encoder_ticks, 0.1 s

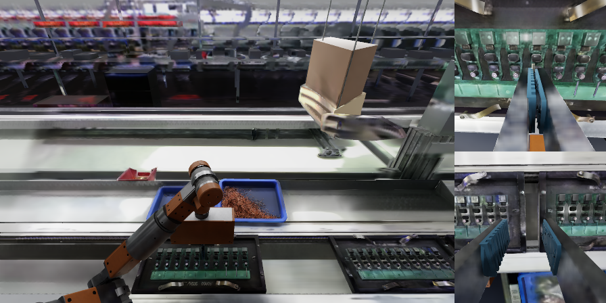R joints 134 -47 -58 -91 21 137 -34, 394 -682 111, 26 0 -96, 0 -100 0, 33. L joints -128 -109 143 -97 -25 133 -70, 418 66 45, 1 3 -100, 1 -100 -3, 1. Torso joints 65. Base. Camera 53 2 607, 85 -1 -53, -1 -100 0
3573,1511,1387,1017,2292,3604,1663,33,591,810,3671,950,1762,3558,1247,1,65,0,0,2048

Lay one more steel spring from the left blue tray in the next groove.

3573,1511,1387,1017,2292,3604,1663,34,649,783,3689,912,1808,3571,1244,0,65,0,0,2048
